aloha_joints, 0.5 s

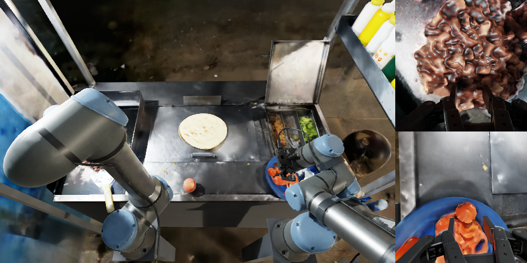R joints -66 -59 -157 -41 100 -69, 272 -288 296, 15 24 -96, 99 3 16, 44. L joints -37 -101 -126 -44 90 79, 371 592 259, 0 0 -100, -44 -90 1, 40. Camera -114 38 1181, 55 3 -83, 2 -100 -2
[-0.640, -1.758, -2.194, -0.762, 1.572, 1.376, 0.46, -1.160, -1.026, -2.734, -0.720, 1.738, -1.202, 0.50]

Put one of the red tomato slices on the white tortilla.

[-0.640, -1.758, -2.194, -0.762, 1.572, 1.376, 0.46, -1.124, -1.013, -2.752, -0.706, 1.713, -1.247, 0.50]
